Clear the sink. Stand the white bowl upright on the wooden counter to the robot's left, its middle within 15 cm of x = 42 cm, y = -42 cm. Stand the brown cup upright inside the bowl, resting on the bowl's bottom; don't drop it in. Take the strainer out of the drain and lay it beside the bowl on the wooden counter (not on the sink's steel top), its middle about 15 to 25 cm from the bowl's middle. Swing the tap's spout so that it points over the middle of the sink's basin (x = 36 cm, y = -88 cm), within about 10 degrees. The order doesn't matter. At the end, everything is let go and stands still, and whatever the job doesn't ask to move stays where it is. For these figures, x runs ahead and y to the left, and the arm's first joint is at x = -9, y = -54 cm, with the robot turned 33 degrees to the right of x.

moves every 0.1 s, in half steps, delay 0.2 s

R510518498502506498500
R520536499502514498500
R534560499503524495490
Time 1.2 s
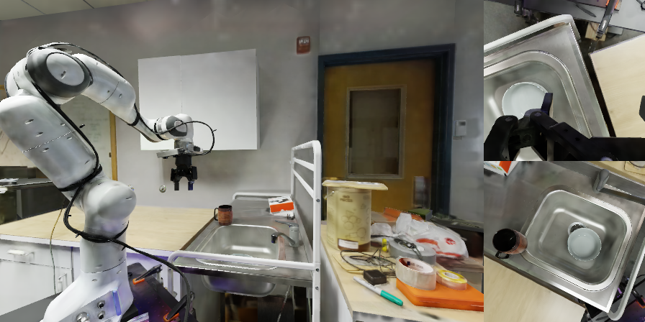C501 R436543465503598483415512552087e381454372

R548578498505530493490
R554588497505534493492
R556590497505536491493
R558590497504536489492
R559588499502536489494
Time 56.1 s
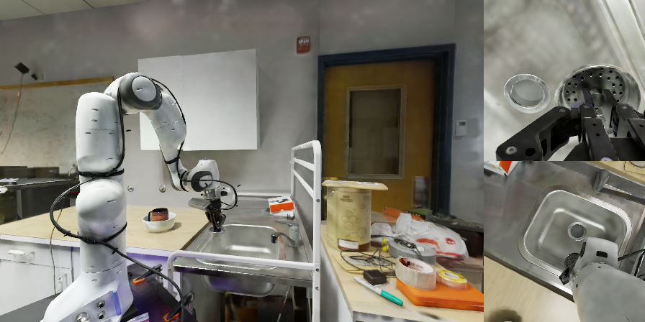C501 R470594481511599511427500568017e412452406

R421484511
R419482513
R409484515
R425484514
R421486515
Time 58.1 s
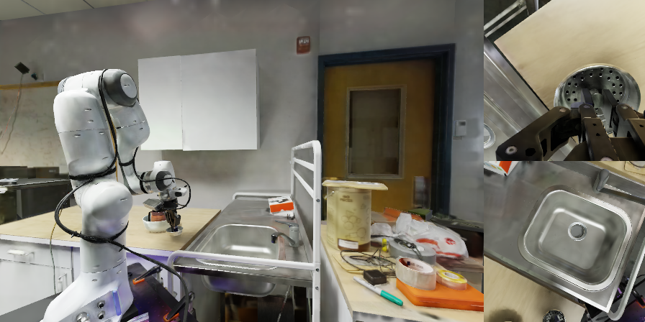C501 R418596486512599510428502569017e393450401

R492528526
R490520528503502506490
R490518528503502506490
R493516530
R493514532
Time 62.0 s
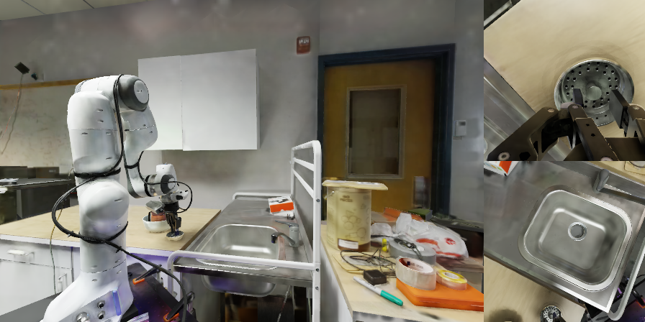C501 R418598490509599511430499571034e398451405

R584456444501492496505
R559480454498494500500
R557488454498494502504
R562488456498494502500
R573484452498492502505
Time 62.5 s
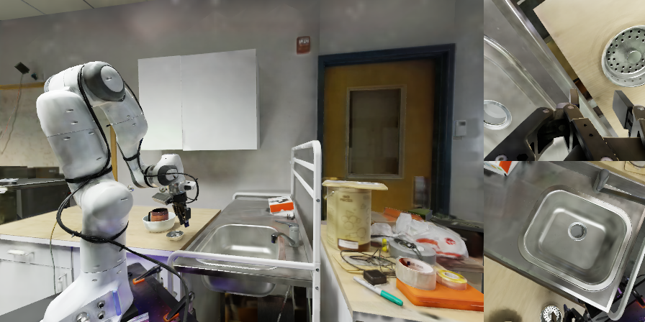C501 R432587483513598514428500570041e388450392

R559488462498494502500
R562486460498494502505
R566486457498494502505
R579484451498492502500
R562488458498494502500
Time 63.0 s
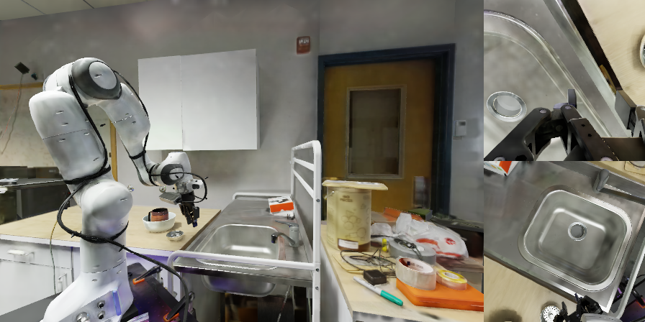C501 R443584477514598515427500568048e388450388

R566488457498494502500
R568488457498494502500
R579486451498492502500
R564488459496494503500
R569488461496494503506
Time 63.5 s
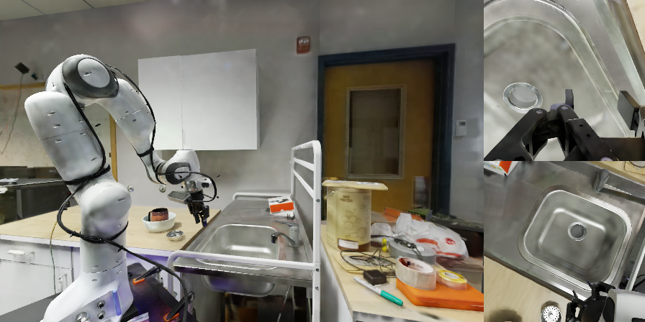C501 R456581471515597517426500567050e389450386

R575484464496492501506
R589482459496492501505
R574486466496494503500
R577488465496494503500
R581490465494494503500
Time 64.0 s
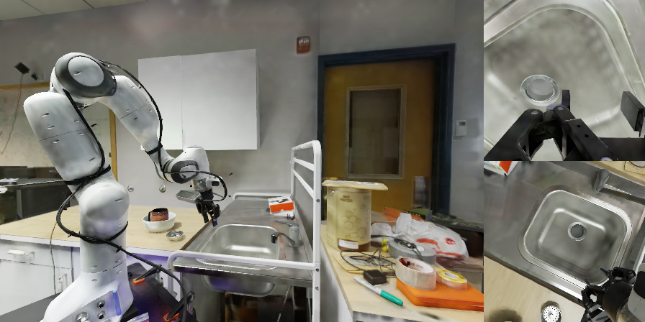C501 R468578464516597518425499566056e390450385

R593490461494492503500
R578498467494494503500
R584500468495494505500
R588502468493494505500
R599500464493494505500
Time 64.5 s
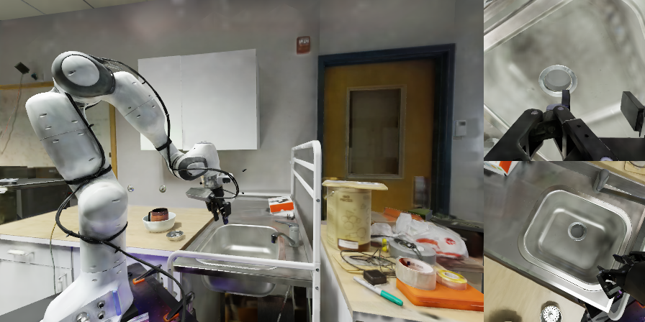C501 R480574459517597520425500566056e393450384

R584504468493494505500
R586504468493494505500
R590504467493494505500
R601502463493494505500
R584504468493494505500
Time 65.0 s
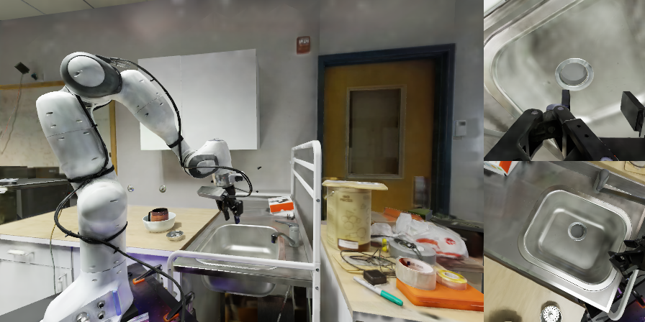C501 R493572454517597520424500565056e398449387

R588506468493496505500
R592506467495496505500
R601504463495494507500
R584506468495494507500
R586506470495496507500
